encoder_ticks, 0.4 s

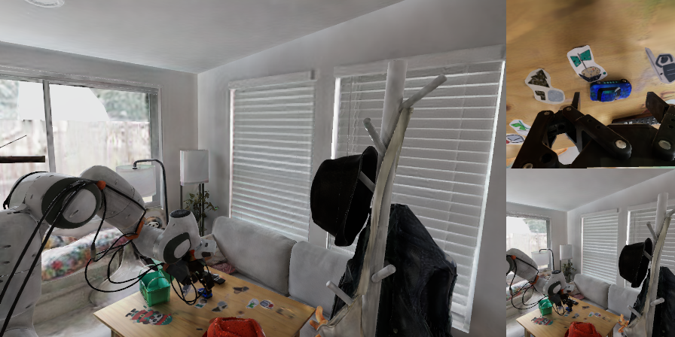R joints 5 3 8 -133 -1 156 16, 587 135 39, 33 8 -94, 2 100 10, 87. Camera -58 -730 650, 72 68 -14, 69 -72 3
2106,2087,2135,539,2040,3829,2230,87

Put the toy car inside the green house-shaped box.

2105,2128,2135,551,2032,3869,2221,88
